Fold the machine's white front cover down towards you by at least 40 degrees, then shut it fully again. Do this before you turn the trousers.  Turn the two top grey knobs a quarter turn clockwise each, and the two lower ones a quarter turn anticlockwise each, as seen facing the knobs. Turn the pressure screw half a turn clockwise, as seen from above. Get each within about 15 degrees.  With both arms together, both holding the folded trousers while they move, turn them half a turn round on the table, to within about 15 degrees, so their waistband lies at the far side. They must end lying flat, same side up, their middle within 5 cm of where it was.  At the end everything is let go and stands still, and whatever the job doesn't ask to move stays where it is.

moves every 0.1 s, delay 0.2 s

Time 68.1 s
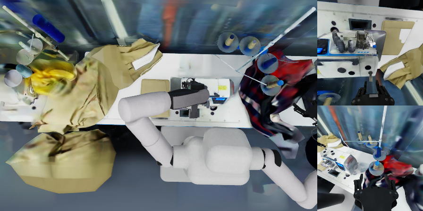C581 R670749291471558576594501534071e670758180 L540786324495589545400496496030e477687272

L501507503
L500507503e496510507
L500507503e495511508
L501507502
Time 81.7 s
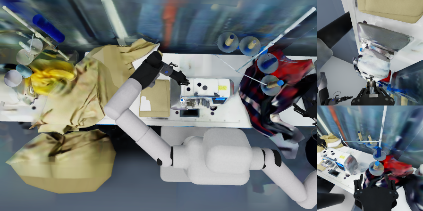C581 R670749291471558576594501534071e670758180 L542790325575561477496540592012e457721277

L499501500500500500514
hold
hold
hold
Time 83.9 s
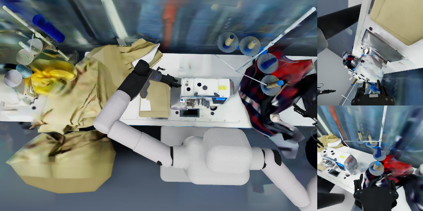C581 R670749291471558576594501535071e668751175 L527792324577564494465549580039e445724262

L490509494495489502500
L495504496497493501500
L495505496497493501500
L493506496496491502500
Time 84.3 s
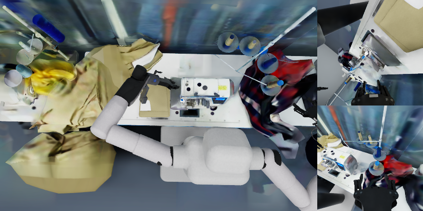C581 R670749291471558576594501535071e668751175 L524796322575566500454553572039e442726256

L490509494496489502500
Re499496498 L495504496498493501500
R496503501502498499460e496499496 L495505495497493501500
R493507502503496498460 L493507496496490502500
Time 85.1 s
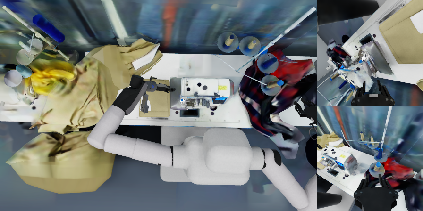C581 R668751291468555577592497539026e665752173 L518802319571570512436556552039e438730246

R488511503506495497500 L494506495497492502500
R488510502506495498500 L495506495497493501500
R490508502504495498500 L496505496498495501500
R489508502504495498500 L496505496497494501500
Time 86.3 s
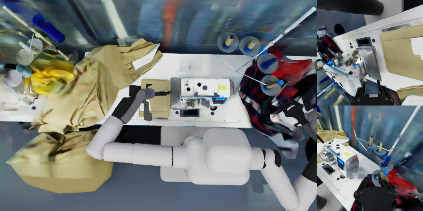C581 R656761294459542581581476554025e657761170 L512809315561576523421557523039e435735235

R488508502505495498500e496498496 L496505496498493501500
R488508502504496498500e497497496 L496505496498494501500
R487510501504496498500 L496505495497494501500
R487510501505495498500 L496506495497493502500
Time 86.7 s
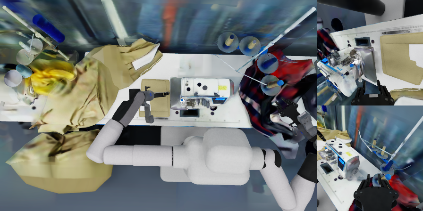C581 R651764295455537581577469557025e655762169 L509812314557578526418556513039e435737231

R487509501505495498500 L496506495497493502500
R487508501505495498500 L496506495497493501500
R487508501506496498500 L496505495497493501500
R487508502506496498500 L496505494497494501500
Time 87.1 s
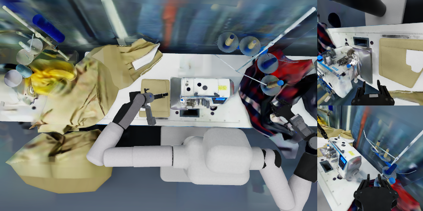C581 R647768295451533580571462559025e653763168 L507814312553580528416554502039e435738228

R486508501505495499500e497502499 L496505495497494501500
R486508501505495498500 L496505496497493501500
R487510501505496498500 L496505495497494501500
R490506501504497499500 L498504496498496501500
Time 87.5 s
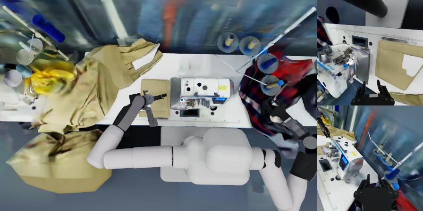C581 R642771296447529580566455560025e652765168 L505816311548582530415553491039e435739225

R490505501504497499500 L497504496498495501500
R489506501505496498500 L497504495497494501500
R487508500506496498500 L496505495497494501500e500497497
R487508500506496498500 L496505496497494501500
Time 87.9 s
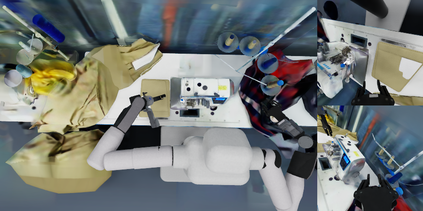C581 R637774296444526579561449560025e651767168 L503818309544584530416551483039e435739223

R487507500505496499500 L496506494497494501500
R490505501504497499500 L498503496498496501500
R490506501504497498500 L497503496498495501500
R488507500505496498500 L496503496498494501500
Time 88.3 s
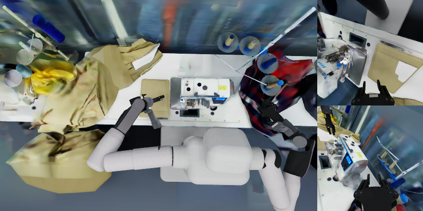C581 R633777296440522577556443560025e649769169 L502820307541586531416549474039e435739222

R487507500506496498500 L496504495497494501500
R487507500506496498500 L496505495497494501500
R487507500505496499500 L496505495497494501500
R489506500504497499500 L497504495497495501500
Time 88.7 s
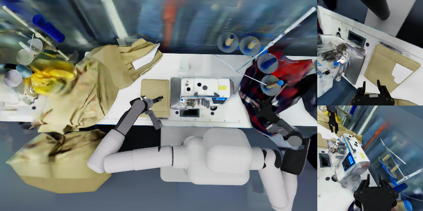C581 R628781296437519575550436558025e648772170 L499822306536588531418546465039e435739220

R489505500505497499500 L497503495497495501500
R488506499505496498500 L497503495497495501500
R487507499505496498500 L497504495497494501500
R487507500506496498500 L496505495497494501500
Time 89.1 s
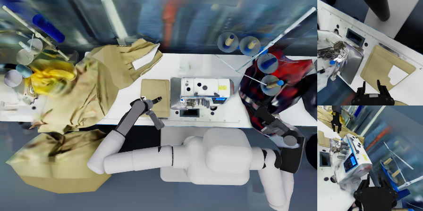C581 R624784296434516573545430556025e647775171 L498823305532590530421543457039e435739220

R487506500506496499500 L496505494497494501500
R490504500504497499500 L497503495498495501500
R490505500504497499500 L497503495498495501500
R488506499506496498500 L496504495497494501500
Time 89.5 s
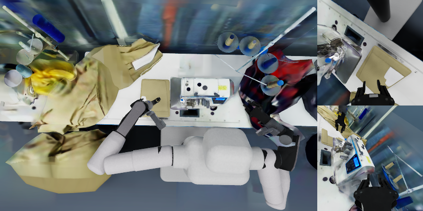C581 R619786296430514571540425553025e645778172 L496825303528591530424540449039e436740219

R487507499506496498500 L496505494496493502500
R487506499506496498500 L496505494497493502500
R487505500505496499500 L497504494497494501500
R487506500505497499500 L496504493496493501500
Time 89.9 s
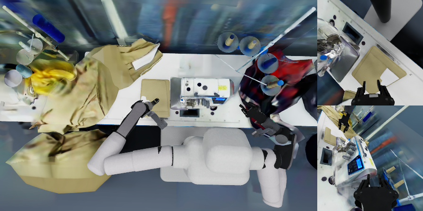C581 R614790295427511567533420549025e643781174 L493827301523593528428536440039e436740218

R487506499506496498500 L495505493496493502500
R487506499506496498500 L495505493497493502500
R488506499506496498500 L495505493497493501500
R490504499505497499500 L497504494497494501500
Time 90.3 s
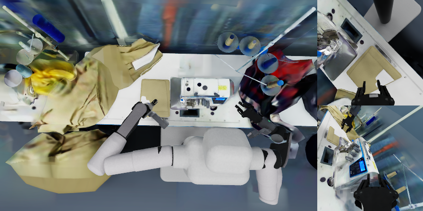C581 R609793294424509564527415545025e640785176 L491829299518595526434531431039e436740218

R490504499505497499500 L496504494497494501500
R488506499505496499500 L496504493496493501500
R487506499505496499500 L495505493496492502500
R487506499506496498500 L495504493496493502500
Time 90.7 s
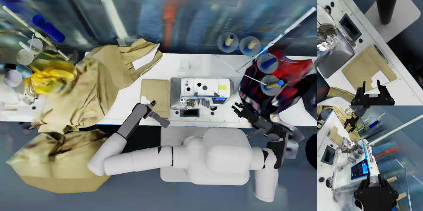C581 R605796294421507560523411540025e637788178 L489830297514596523441527424039e436740218

R490504499505497499500 L497503494497495501500
R491504499504497499500e500503504 L497503495497495501500
R489506498505496498500e500504505 L496504493497493501500
R487507497506495498500 L495505493496492502500
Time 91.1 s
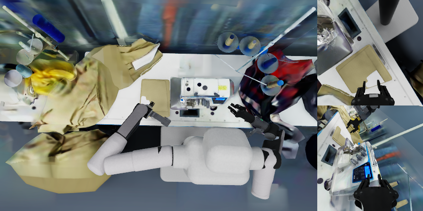C581 R601798293418505557518408535025e635791181 L486832295509598520448522417039e436739219

R487507498506495498500 L495505492496492502500e499495505
R491504500504497499500 L497503495497495501500
R490505496503496499500 L496503494497495501500
R488507496505495498500 L494504494497493501500
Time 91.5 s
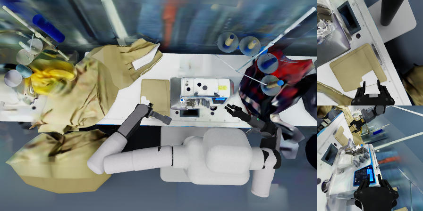C581 R596801293415504553513405529025e637792182 L484834292505599516457517411039e435739220

R486510494505494497500 L494505493497492502500
R487509495505494498500 L493505493496492502500
R491505496504496499500e516495505 L496503494497495501500
R491506497504496498500 L495503495497495501500
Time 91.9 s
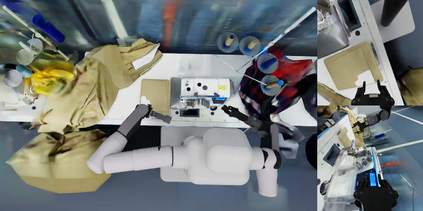C581 R592804292412503548509403522025e644790183 L482835290502599512467512407039e435738221

R489508496505495498500 L494504494497493502500
R487507497506495499500e510501509 L493505493496492502500
R487508497505494498500 L494505492496492502500
R491506497504496498500 L495504495497494502500
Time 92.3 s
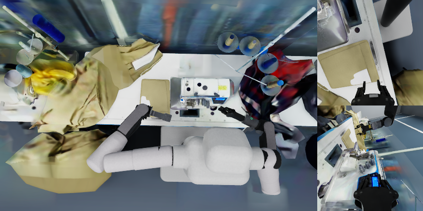C581 R588807291410502543505401515025e647790186 L480836287499600508475507403039e435738222

R491505498505496499500e511499508 L496503495497495501500
R489507497505495499500e517497511 L494504494497493501500
R489510496505494498500 L493504493497492502500
R490508497505495498500 L494504493497493502500
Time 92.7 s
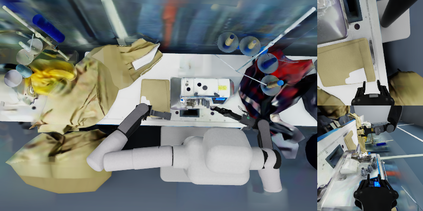C581 R584810290407502538501400508025e650790189 L477838285496600504484503401039e435738223

R491507499505496498500e521493514 L495503494497494501500
R492506499505496499500e527489516 L497504497498496501500
R492508496504495498500 L498505499
R493507497503496498500 L499506499
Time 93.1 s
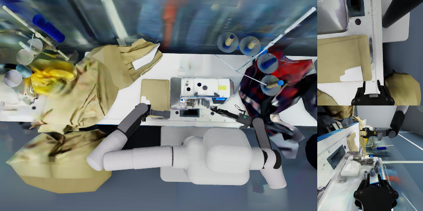C581 R580813289405501533499400500025e656789194 L476839283494600500493500400039e435738224

R494505498503497499500e517493514 L499506498499499500500
R495504499503497499500e520491515 L499505499
R495506497502497499500 L499504499
R495504498502497499500 L499503499
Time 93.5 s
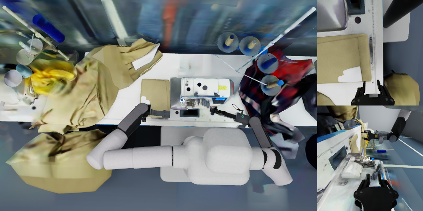C581 R578816289404502529497400496025e661787198 L475841283494600499494499400039e435738225

R496504498502498499500e508497509 L500503499499499500500
R497502499502498500500e510495510 L500503500
R497503498502498500500 L499503500
R497503499 L499503499
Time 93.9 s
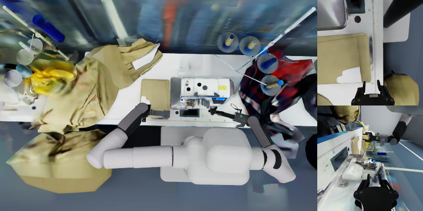C581 R576817288403502526496400493025e664786202 L475842283494600499494499400039e435738226

R497502499501499499500 L499502499
R497502500501498499500 L500502500
R497501500e505498507
R498501499501499500500e505498507 L500502500
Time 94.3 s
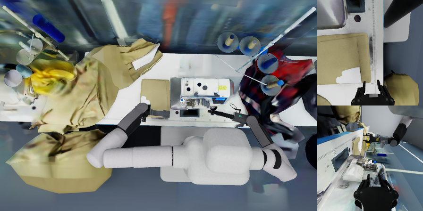C581 R575818288403503524495401490025e665786204 L475843283494600499495498400039e435738227

R498502498502498500500 L499502500
R498503499 L499502499
R498503500501499500500
R497502500501499499500 L500502500
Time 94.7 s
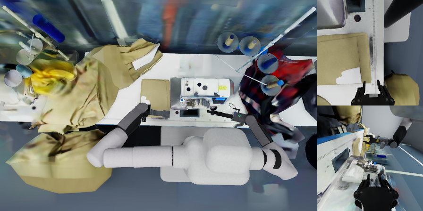C581 R574819288403502522495401488025e666786206 L475844283494600499495498400039e435737227

R497501500501499500500
R497501499502499500500 L500502500
R498501499
hold
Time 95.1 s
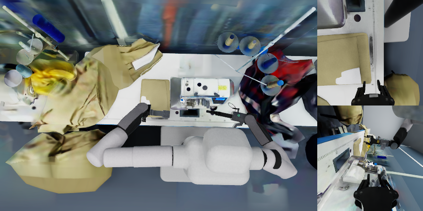C581 R574820288402503521494401486025e666786207 L475844283494600499494498400039e435737228

hold
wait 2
Re510492509
Re519484517
R501502498e524480522
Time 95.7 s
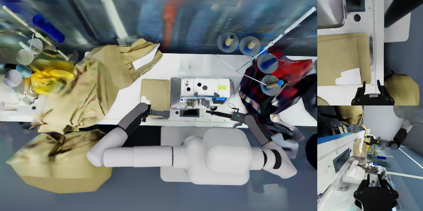C581 R573819288402501522496401486025e668785208 L475844283494600499495498400039e435737228

Re523478525
Re523476528
R502502501e522473531
R503502501e521472533
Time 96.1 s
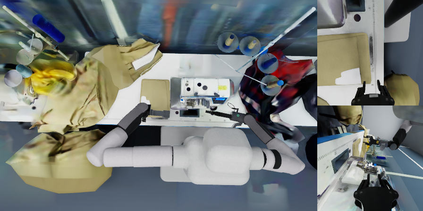C581 R572820287402502520495401486025e674779216 L475844283494600499495498400039e435737228

R505503501e519470535
R506503502e517469536
R507503502e515468539
R507503502e513465544
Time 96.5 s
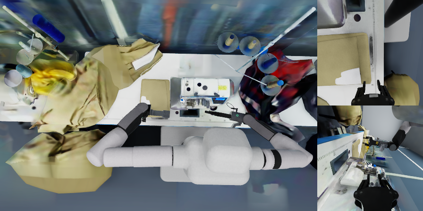C581 R571819287402501519496401485025e679773225 L475844283494600499495498400039e435737228

R507504502e511462550
R509504503499502498500e510457556
R511505504499503498500e507453562
R514507505499504497500e505448568
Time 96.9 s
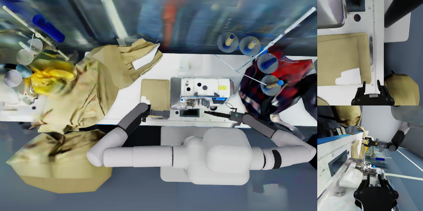C581 R570818286402500518497401485025e681769232 L475844283494600499495498400039e435737228

R517508506499504496500e501443574
R520510507499505495500e497439580
R522511508499506495500e497441574
R524512509499506494500e497444567
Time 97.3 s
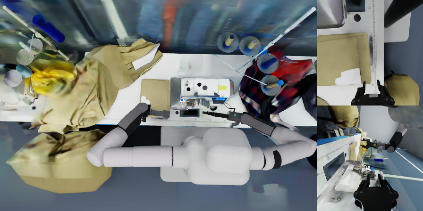C581 R567817285401498515500401485025e681767238 L475844283494600499495498400039e435737228

R526513509499506494500e497447561
R528514510500507493500e498449555
R530516511500507492500e498452548
R532516512500508492500e499455541
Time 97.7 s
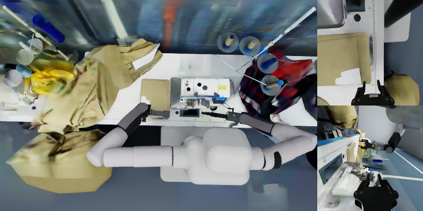C581 R565816285401496514502401486025e681764245 L475844283494600499495498400039e435737228

R533517513500508491500e500458535
R533517513500508491500e501462528
R528514511501506492500e500468523
R525511510501506493500
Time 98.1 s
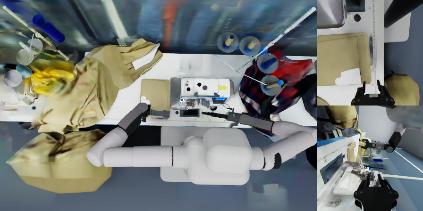C581 R567817285401497516501401487025e680759250 L475844283494600499495498400039e435737228

R522509509501505495500
R518508508500505496500e500485509
R515508506499505497500e499486510
R514507507500504497500
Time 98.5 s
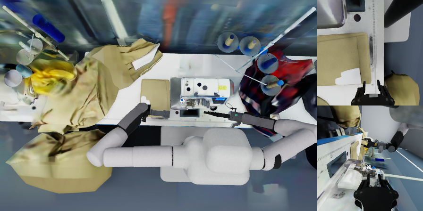C581 R570819286401500517497401486025e680755253 L475844283494600499495498400039e435737228

R514506507500505497500
R515507507500505497500
R511506504500504498500
R507505502
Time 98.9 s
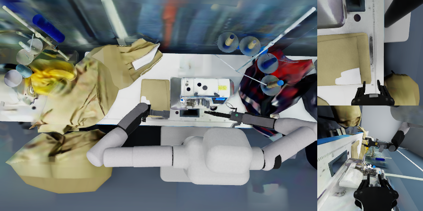C581 R571819287402501519496401486025e680754255 L475844283494600499495498400039e435737228

R504503501
R503501500
hold
hold
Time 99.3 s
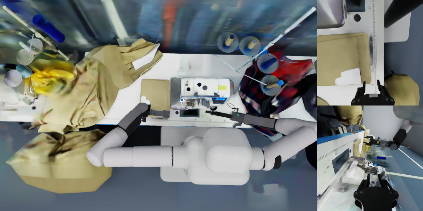C581 R573820287402502521495401486025e680753255 L475844283494600499495498400039e435737228

hold
hold
R499500502
R499499504
R499499505
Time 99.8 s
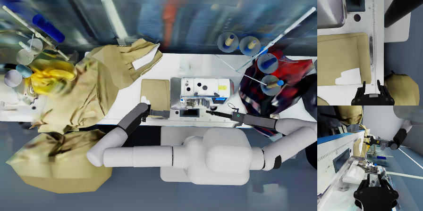C581 R573820288402502521495401486025e680753255 L475844283494600499495498400039e435737228

R499500504
R499500504e502504494
R500500504e502505493
R501501504
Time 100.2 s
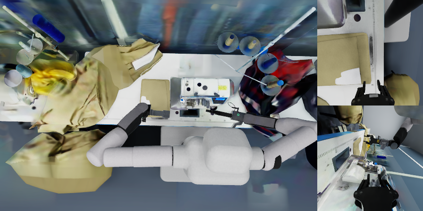C581 R573820289402502521495401486025e680753255 L475844283494600499495498400039e435737228

R501502502
R500502503
R500501503
R499500502
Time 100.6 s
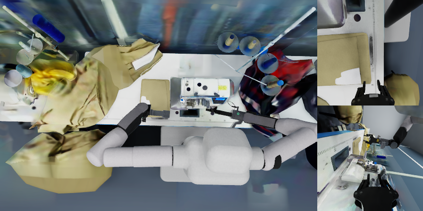C581 R573820291402502521495401486025e680754254 L475844283494600499495498400039e435737228

R499500502
R500501503
R500500504
R499500504
